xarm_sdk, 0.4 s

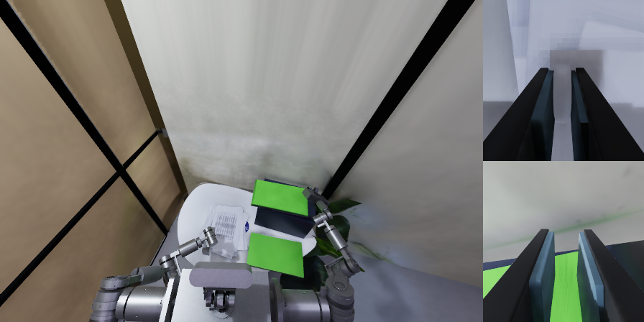R 666 -528 299, 89 5 -46, -16 -90 -41, 12. L 357 154 30, 1 7 -100, 99 -13 0, 8. Camera -55 -36 1362, 67 -1 -74, 2 -100 3
right.set_servo_cartesian([666.0, -528.1, 298.5, -137.8, -52.0, -45.9])
right.set_gripper_position(128)
left.set_servo_cartesian([356.8, 154.2, 30.4, -179.9, -3.9, 82.4])
left.set_gripper_position(87)

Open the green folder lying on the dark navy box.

right.set_servo_cartesian([664.6, -527.5, 303.6, -136.0, -53.0, -47.3])
right.set_gripper_position(127)
left.set_servo_cartesian([356.7, 154.2, 30.4, -179.9, -3.8, 82.3])
left.set_gripper_position(0)
